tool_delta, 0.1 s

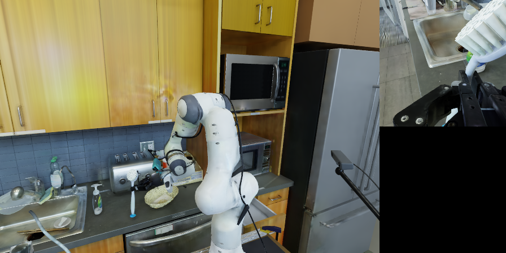R -302 577 1006, -94 31 -14, -11 10 99, 11. Camera 899, 0 23 97, 100 0 0

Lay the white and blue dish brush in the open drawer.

R513490487501501499490
